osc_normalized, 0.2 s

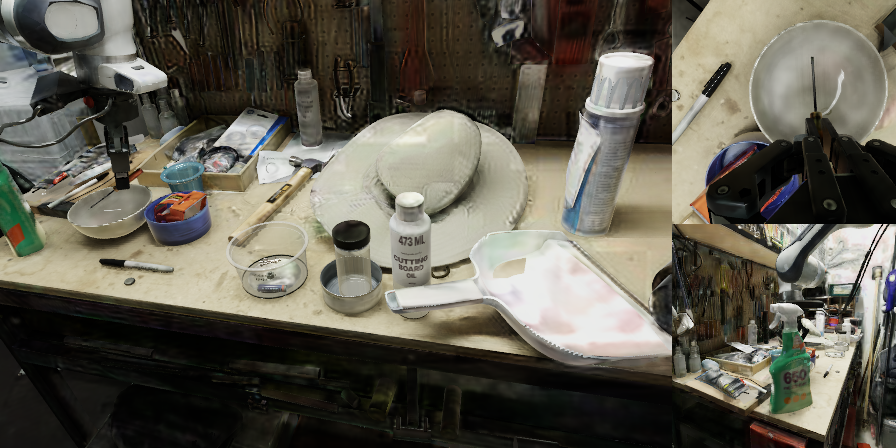R 551 -49 91, -13 16 -98, 77 64 0, 10. Camera -25 -627 449, 79 27 -56, 27 -96 -8

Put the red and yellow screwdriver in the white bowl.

[-0.001, 0.003, -0.079, 0.000, 0.000, 0.000, 1.00]
